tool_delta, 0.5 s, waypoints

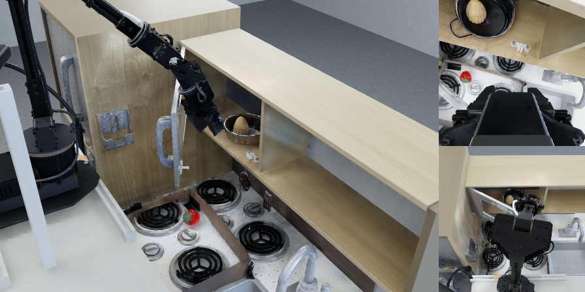R -20 475 809, 38 92 11, 69 -20 -70, 36. Camera 810, 0 54 84, 100 0 0

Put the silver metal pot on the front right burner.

R520471515492533487499
